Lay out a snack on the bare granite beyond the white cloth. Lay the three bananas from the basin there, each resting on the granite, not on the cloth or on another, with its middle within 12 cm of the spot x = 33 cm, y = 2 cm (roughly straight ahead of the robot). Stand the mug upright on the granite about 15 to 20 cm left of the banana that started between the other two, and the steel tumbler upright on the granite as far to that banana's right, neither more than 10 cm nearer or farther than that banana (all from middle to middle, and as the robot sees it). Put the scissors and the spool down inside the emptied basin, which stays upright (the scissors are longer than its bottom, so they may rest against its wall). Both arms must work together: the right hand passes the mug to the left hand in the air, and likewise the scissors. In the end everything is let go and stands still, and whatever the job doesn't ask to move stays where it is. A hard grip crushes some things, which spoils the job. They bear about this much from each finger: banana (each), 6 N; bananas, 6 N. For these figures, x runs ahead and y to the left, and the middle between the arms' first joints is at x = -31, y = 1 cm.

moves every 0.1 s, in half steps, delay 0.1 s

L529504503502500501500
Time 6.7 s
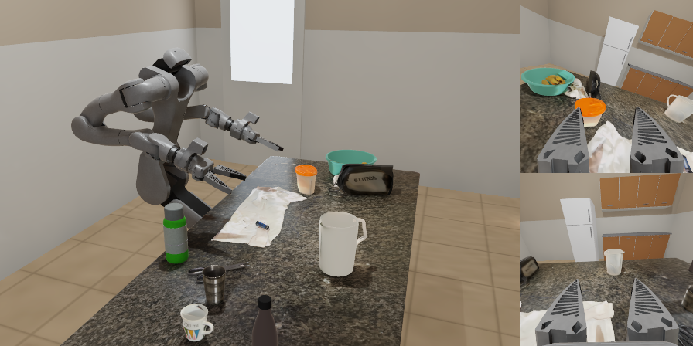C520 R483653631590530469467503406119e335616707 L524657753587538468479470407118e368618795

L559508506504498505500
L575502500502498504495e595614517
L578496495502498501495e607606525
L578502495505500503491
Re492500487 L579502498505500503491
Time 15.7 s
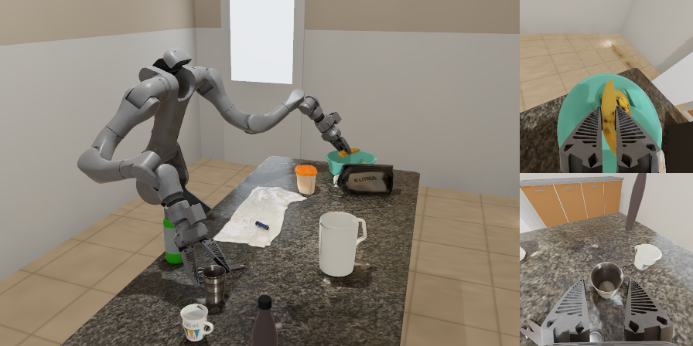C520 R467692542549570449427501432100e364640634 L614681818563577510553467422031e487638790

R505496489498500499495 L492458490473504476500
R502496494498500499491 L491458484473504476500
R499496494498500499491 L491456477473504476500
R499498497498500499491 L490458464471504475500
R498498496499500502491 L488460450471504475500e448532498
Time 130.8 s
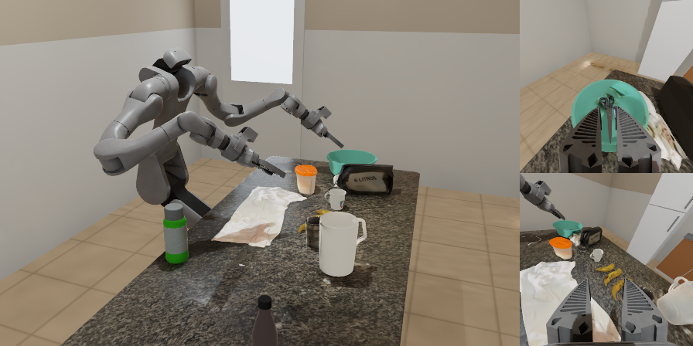C520 R518654663576556532550480416079e381628614 L602669813574566512516500401034e464625831

L497506493
L499502494
L498502496
L499502494
hold
hold
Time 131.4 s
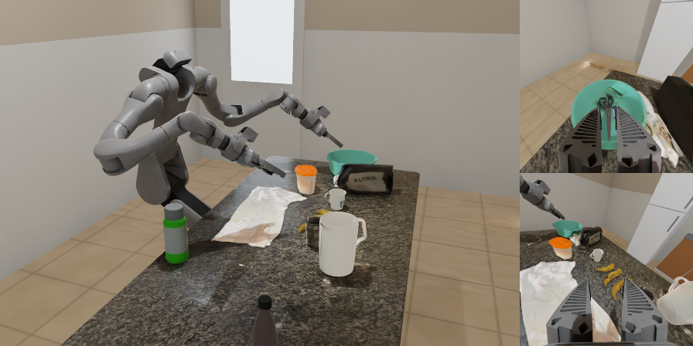C520 R518654663576556532550480416079e381628614 L602669812574566511516499401034e463626832

hold
hold
hold
hold
hold
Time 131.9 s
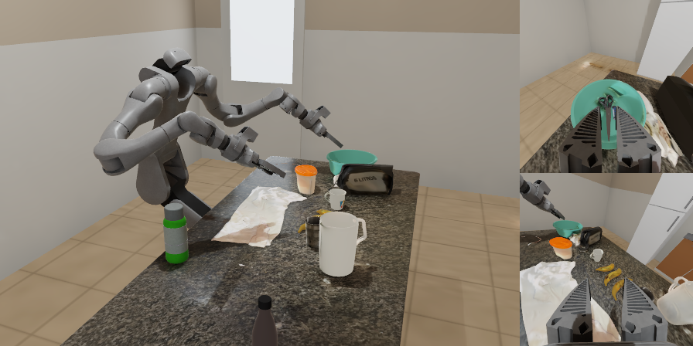C520 R518654663576556532550480416079e381628614 L602669812574566511516499401034e463626832

hold
hold
hold
hold
hold
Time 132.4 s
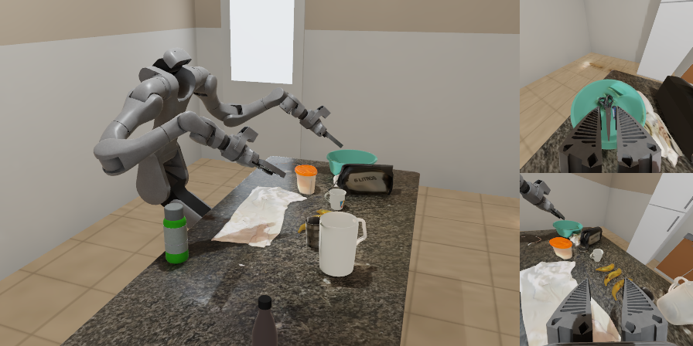C520 R518654663576556532550480416079e381628614 L602669812574566511516499401034e463626832

done
